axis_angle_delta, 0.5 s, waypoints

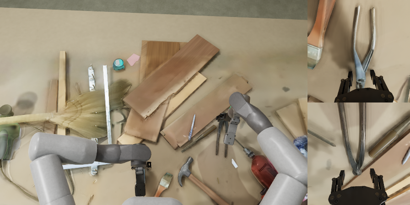R 564 -309 68, 17 -3 -98, 14 99 0, 64. L 321 83 17, 3 0 -100, -11 99 0, 46. Camera 67 12 1170, 46 3 -89, 7 -100 0

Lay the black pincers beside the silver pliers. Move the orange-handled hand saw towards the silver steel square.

right position: 0.0 0.0 0.0; rotation: -0.18 -0.87 -0.45 0.1; gripper: 6.4
left position: -1.9 -2.0 3.5; rotation: 0.03 -0.04 -1.00 7.1; gripper: 3.8
